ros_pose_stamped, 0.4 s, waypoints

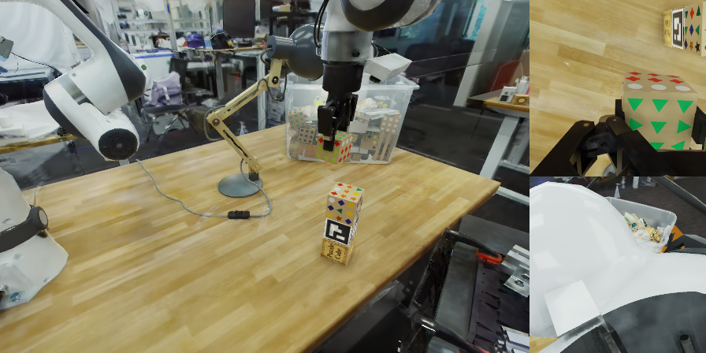R 461 -33 229, -1 0 -100, -1 100 0, 56. Camera 241 478 452, 56 -66 -50, -77 -63 -2
pose: {position: {x: 0.4611, y: -0.0328, z: 0.2286}, orientation: {x: 0.004, y: -1.000, z: 0.002, w: 0.003}}
gripper: {position: 0.0564}

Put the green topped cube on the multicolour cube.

pose: {position: {x: 0.4511, y: -0.0208, z: 0.2358}, orientation: {x: 0.012, y: -1.000, z: 0.000, w: 0.001}}
gripper: {position: 0.0163}
